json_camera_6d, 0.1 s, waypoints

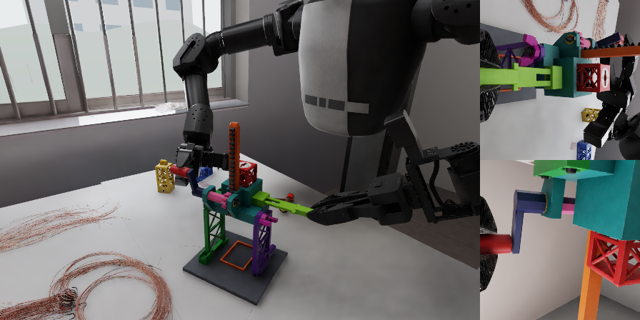R -125 24 584, 1 16 -99, 14 -98 -16, 21. L 144 101 546, -75 28 60, 51 -32 80, 18. Camera 479, 1 -93 -38
{"right": {"position": [-0.125, 0.024, 0.584], "rotation": [0.990, 0.139, 0.038, 0.143, -0.977, -0.160], "gripper": 0.021}, "left": {"position": [0.144, 0.101, 0.546], "rotation": [-0.411, -0.906, -0.099, 0.513, -0.319, 0.797], "gripper": 0.018}}

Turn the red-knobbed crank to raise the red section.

{"right": {"position": [-0.126, 0.025, 0.584], "rotation": [0.990, 0.135, 0.030, 0.138, -0.977, -0.162], "gripper": 0.006}, "left": {"position": [0.136, 0.099, 0.553], "rotation": [-0.419, -0.903, -0.099, 0.512, -0.325, 0.795], "gripper": 0.003}}
